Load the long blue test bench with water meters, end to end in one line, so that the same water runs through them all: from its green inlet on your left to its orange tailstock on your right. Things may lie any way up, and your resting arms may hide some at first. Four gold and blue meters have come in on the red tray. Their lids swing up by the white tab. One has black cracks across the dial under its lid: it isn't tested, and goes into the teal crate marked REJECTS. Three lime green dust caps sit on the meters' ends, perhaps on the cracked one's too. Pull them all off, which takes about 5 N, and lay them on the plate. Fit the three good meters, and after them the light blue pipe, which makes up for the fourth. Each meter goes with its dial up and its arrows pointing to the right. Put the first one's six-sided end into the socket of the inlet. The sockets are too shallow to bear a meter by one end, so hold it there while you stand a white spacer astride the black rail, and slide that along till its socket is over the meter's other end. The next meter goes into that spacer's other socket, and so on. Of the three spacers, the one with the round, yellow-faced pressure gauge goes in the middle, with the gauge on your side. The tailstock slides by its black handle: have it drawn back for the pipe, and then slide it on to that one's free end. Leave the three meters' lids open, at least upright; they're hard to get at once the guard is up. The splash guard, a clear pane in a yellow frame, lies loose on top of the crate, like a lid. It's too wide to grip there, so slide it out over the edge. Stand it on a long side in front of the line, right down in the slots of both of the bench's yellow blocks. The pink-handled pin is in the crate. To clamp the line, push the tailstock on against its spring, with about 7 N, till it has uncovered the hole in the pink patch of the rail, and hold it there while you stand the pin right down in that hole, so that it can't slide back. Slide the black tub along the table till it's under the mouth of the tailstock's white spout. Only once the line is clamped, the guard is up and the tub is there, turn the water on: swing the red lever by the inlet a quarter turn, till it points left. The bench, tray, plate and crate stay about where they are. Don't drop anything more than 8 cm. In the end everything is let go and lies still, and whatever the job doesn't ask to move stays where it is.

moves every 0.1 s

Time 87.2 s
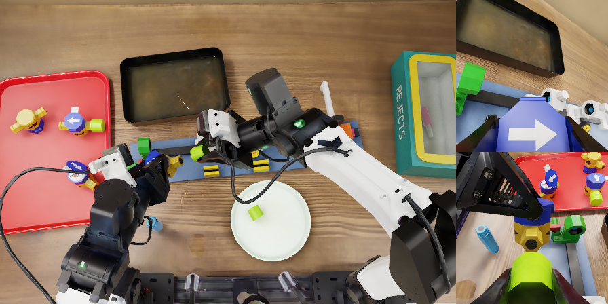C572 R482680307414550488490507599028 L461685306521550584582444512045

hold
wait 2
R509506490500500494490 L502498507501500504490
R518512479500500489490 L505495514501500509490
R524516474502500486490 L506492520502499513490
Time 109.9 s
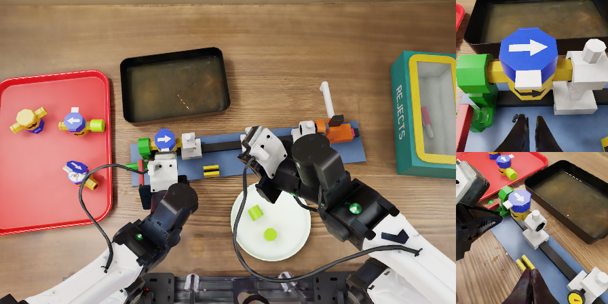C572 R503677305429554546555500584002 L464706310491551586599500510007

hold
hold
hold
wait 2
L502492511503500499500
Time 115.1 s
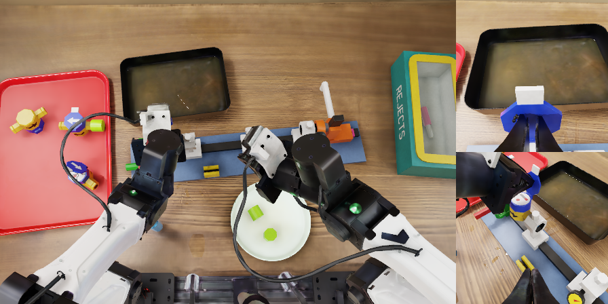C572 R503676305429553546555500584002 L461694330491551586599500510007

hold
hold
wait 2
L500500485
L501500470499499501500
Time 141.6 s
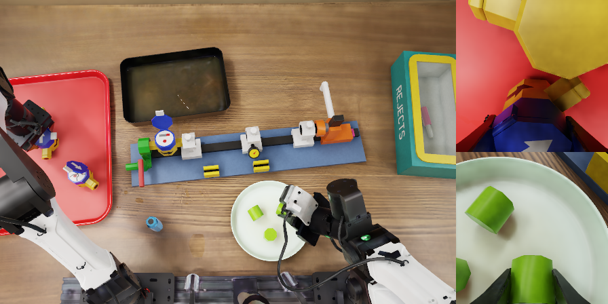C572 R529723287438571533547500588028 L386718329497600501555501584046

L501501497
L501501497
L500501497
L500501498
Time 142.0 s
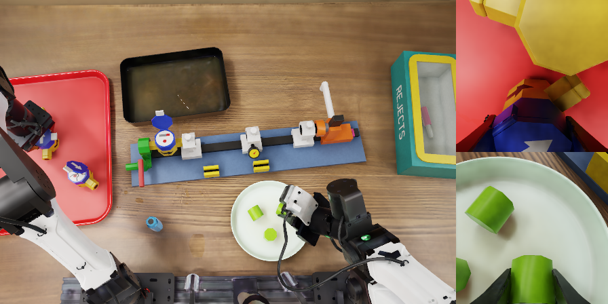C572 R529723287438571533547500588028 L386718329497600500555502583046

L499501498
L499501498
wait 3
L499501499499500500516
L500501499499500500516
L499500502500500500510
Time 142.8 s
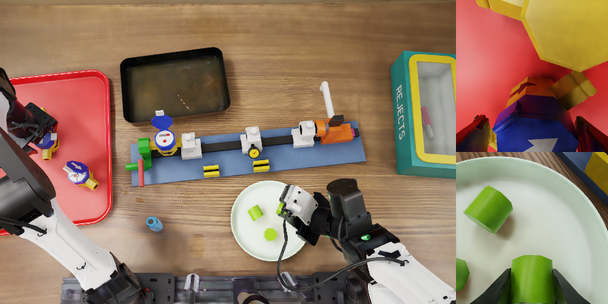C572 R529723287438571533547500588028 L386719328496600499555503583060

L498498505
L498498505
L498498505
L496474509504500502500
L494450513507500503500
L496438516508500505500
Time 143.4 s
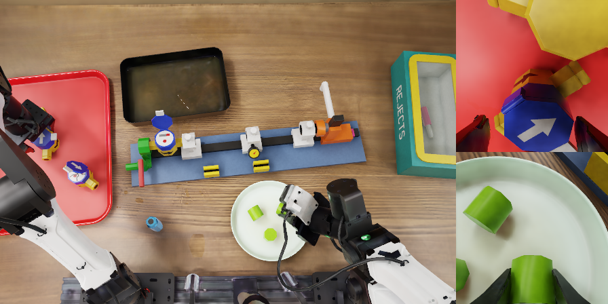C572 R529723288438571533547500588028 L386714328497600497555504583060

L502434515509500505500
L507453510509496510500
L508474507509492514500
L509487500508487517500
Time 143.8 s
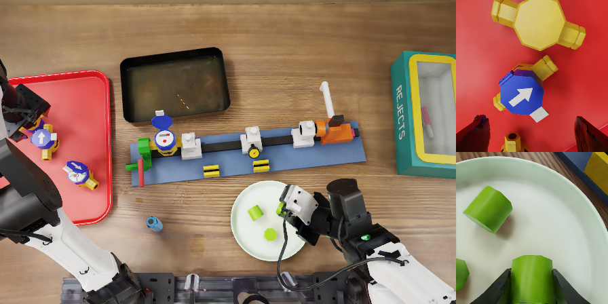C572 R529723288438571533547500588028 L388703332488599505554502584060

L508494495506484518500
L506493495506483520500
L504489496507482521500
L503488495508482522500
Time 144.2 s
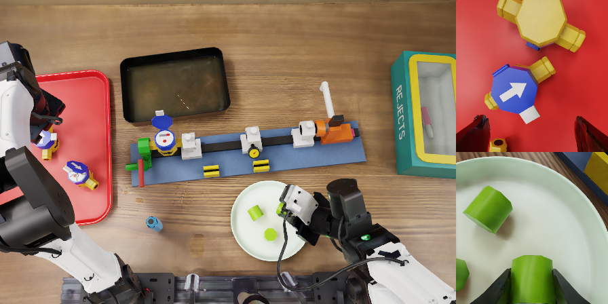C572 R529723288438571533547500588028 L392704332469595507542507590060

L502488494508481522500
L502488494508481522500
L501488494509481523500
L501493494508481523500
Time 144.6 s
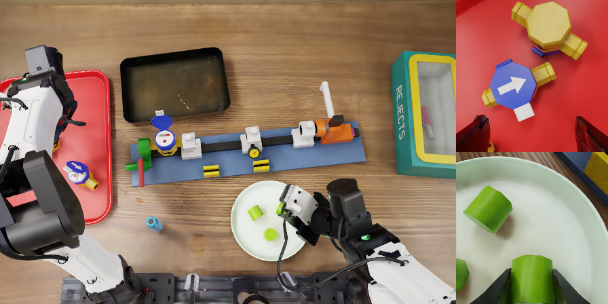C572 R529723288438571533547500588028 L394705332452587507530509595060

L501498493507481523500
L500496494508481524500
L500497494508481524500
L500493497509481524500
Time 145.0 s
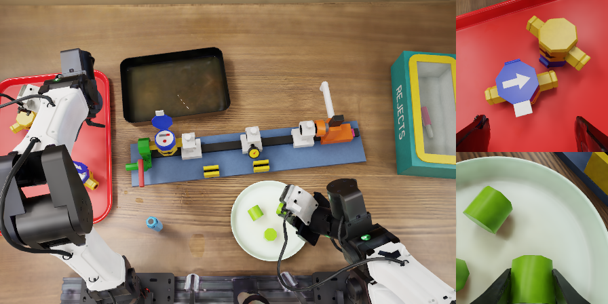C572 R529723288438571533547500588028 L397704332434575503514508599060

L500487502511482524500
L497488500510484521500
L494489501510487518500
L494491498508490515500
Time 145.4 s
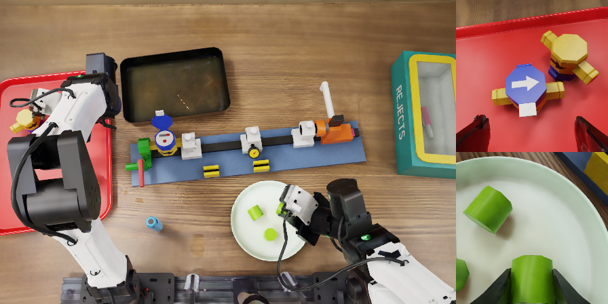C572 R529723288438571533547500588028 L398705331420560495498505600060

L495494498506492513500
L497495498505493511500
L497496498505494510500
L498494502505495508500
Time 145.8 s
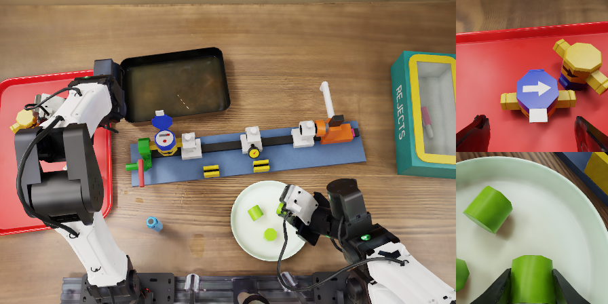C572 R529723288438571533547500588028 L397706328416553490491504600060

L498493504505497506500
L499493505505498504500
L499493505504499503500
L499493505504500503500
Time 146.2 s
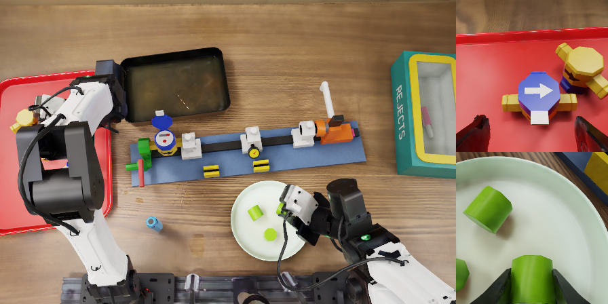C572 R529723288438571533547500588028 L397705328415551490489502599060

L499493505503500503500
L499495504503500502500
L500496503
L500498502
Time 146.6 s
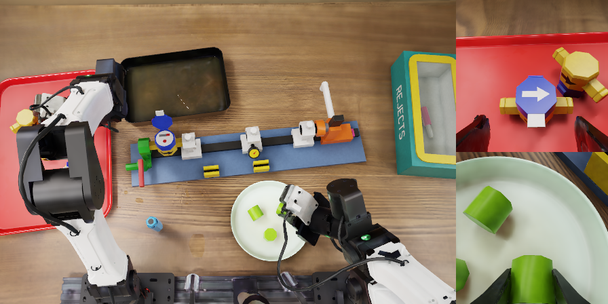C572 R529723288438571533547500588028 L397704329414550490489501599060

L500498501
hold
hold
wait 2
L491510495499500500500
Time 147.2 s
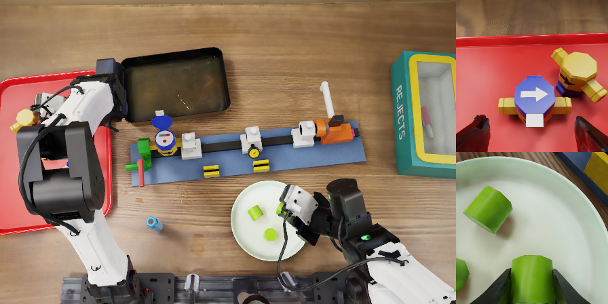C572 R529723288438571533547500588028 L397704329414550491489500599060

L483521490497499499500
L480529481492499499500
L481528476489499498500
L484529480489501497500
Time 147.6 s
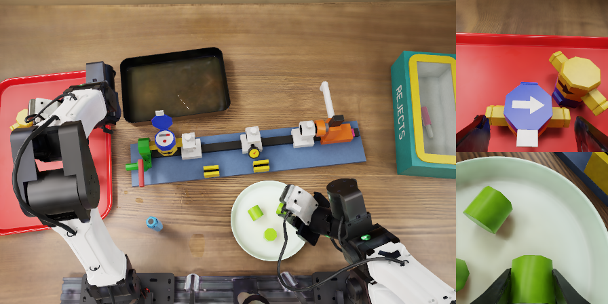C572 R529723288438571533547500588028 L392709330413549493488493599060

L487530484489502497500
L488530484489501496500
L490530484489501495500
L492524487491501496500
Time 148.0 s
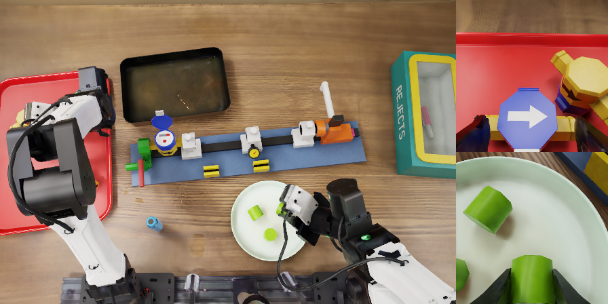C572 R529723288438571533547500588028 L388712329413549493489495599060

L493520490492501496500
L494517491493501497500
L494516493494501498500
L493514493494501498500
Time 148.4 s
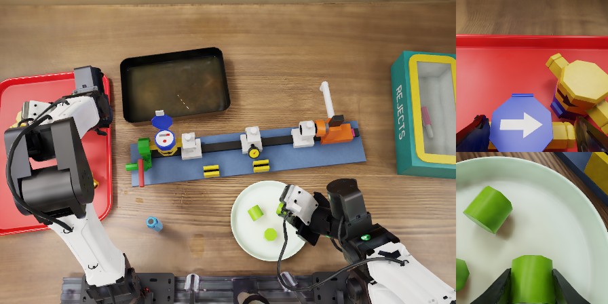C572 R529723288438571533547500588028 L386713331413549494490494599060

L493514493494500498500
L495515491494500498500
L497515491494500498500
L498513491494500498500
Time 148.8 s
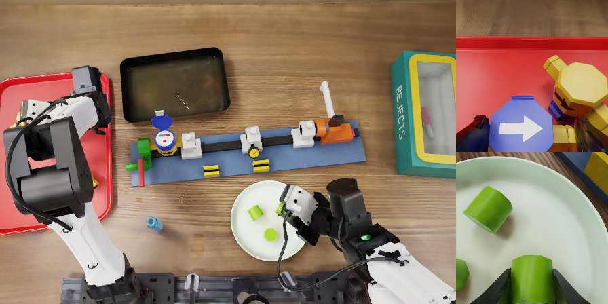C572 R529723288438571533547500588028 L385713331413549495491494599060

L498513490494500498500
L498513490494500498500
L498513490494500498500
L498512491495499498500
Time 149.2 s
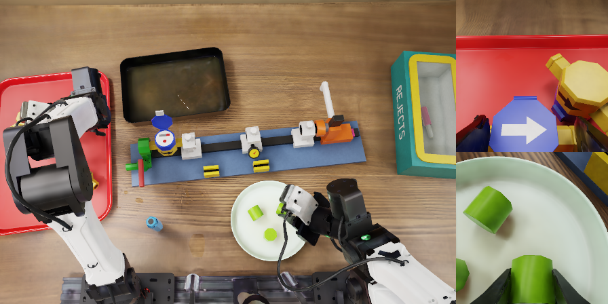C572 R529723288438571533547500588028 L384715330413549493491497600060

L499510493496500498500
L500506495
L501503497
hold
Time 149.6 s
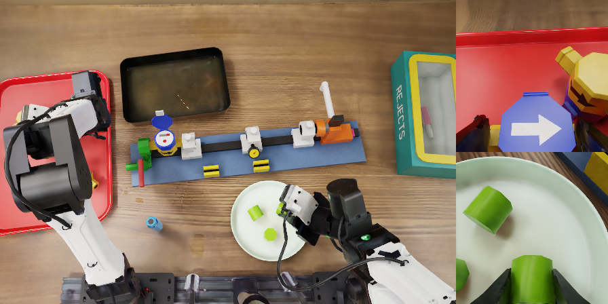C572 R529723288438571533547500588028 L384717329413549492491500600060

hold
hold
hold
R499500500500500500515 L500499501501500500473
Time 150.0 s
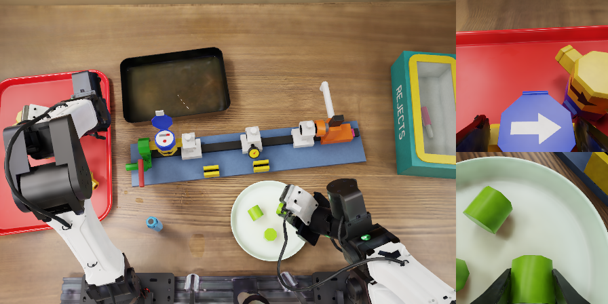C572 R529723288438571533547500588029 L384717329414550492491500600053

R499500500500500500515 L500499500501500500473
R500500500500500500510 L500499500501499500488
L500499500500500500490
L500499500500500500490
L500499500500500500490
R505480502503501500500 L500474503503500501490
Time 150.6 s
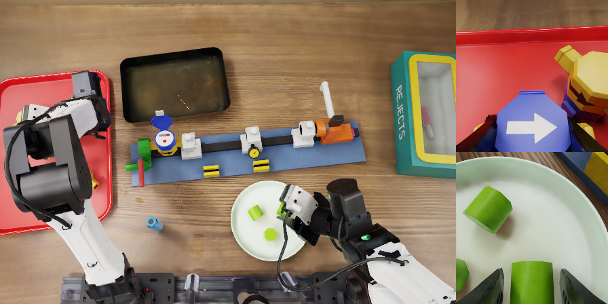C572 R529723287438572533548501588041 L384717329414550492491501600044

R510460505505501501500 L499449506506501501490
R511455510506500502500 L505438504507505502490
R508462510504498501500 L509432504509509503490
R508475503499496499500 L516440497505513503490
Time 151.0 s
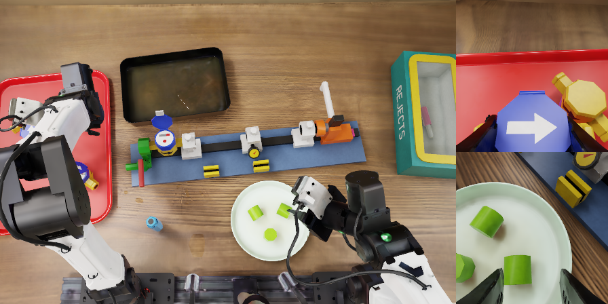C572 R533711289440571537551499586041 L385704328414551496493497600044

R505483501499496499500 L515460493500512502490
R501482515498496497500 L523470494498514502490
R499484525494497495500 L529472493499515502490
R499483533492498494500 L535469491500517502490
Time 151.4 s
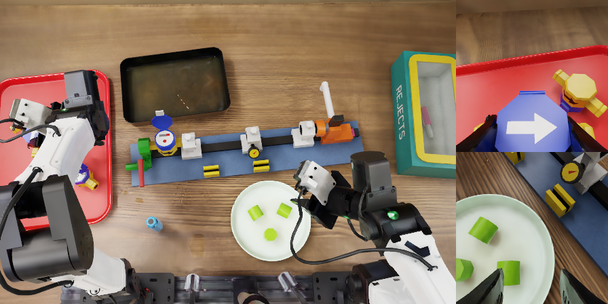C572 R534704295442575531550503587041 L393694323414551508509498600044

R501489525494499495500 L526471495502513502490
R501489526494499494500 L527476495501513502490
R500488528492499494500 L532482492498515502490
R499485536491499493500 L540483489498517502490
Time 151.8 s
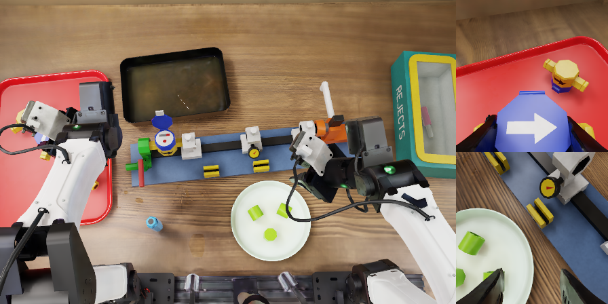C572 R533698305445581523550510586041 L403688320417551521524499597044

R500490525494499495500 L529483494500512502490
R497491525494498494500 L528483496502511502490
R495491526491497494500 L532483495502512502490
R492488535491496493500 L538481493503514503490
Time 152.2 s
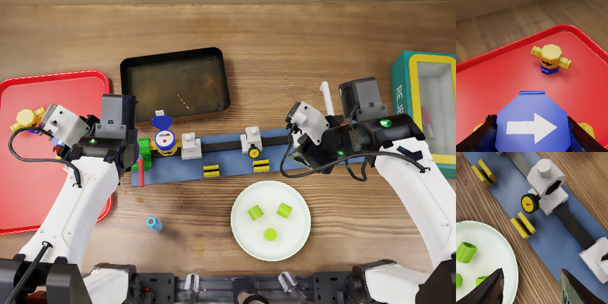C572 R532693316450585515551516584041 L414685317421551533539501592044

R491490537491496493465 L540480495505515503490
R491492538491496493465 L539482496505514502490
R492494538490497493486 L539484495504514502490
R495499525494497495500 L525486497505508502490
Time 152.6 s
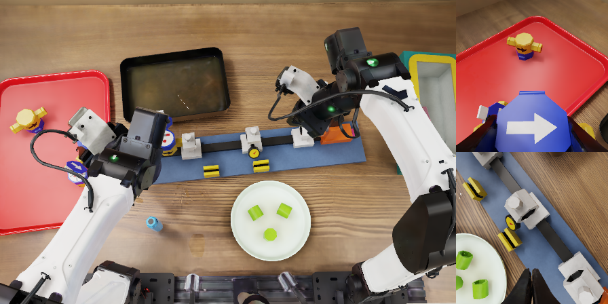C572 R529688329454589504551522583003 L428682316428552547555501583044

R494505524494498495500 L526482500507508501490
R493509524491499494500 L530478502508509501490
R490512533489499494500 L538473505510512500490
R492514525490500495500 L530472506510509499490
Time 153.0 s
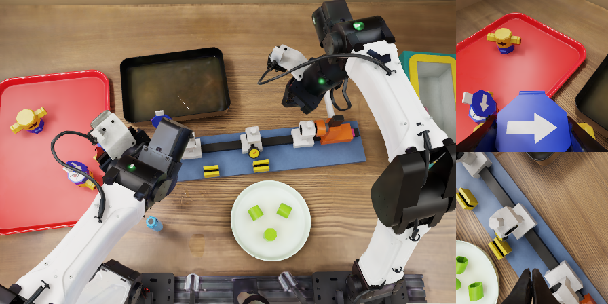C572 R527688339458591496552527581003 L438682315435551556566501575044

R493525515491500495500 L532474506509509499490
R492534505490499494500 L537478506508510500490
R491542501487499493500 L544481506507513500490
R493537498488499494500 L533483507506509500490
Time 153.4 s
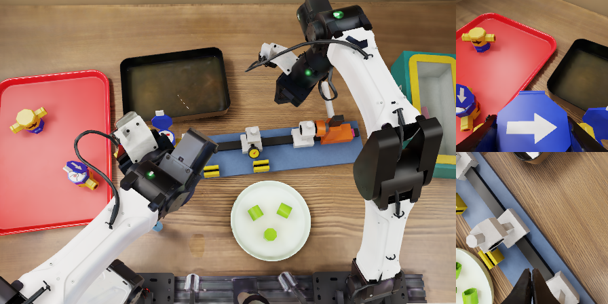C572 R525696343462592488553532579003 L450680315444551565576500565044

R497538491488500494500 L534484507506509499490
R500538484488500495500 L539484507506510498490
R500544478486500495500 L546485507506513497490
R501544476485500495500 L538485507506510497490
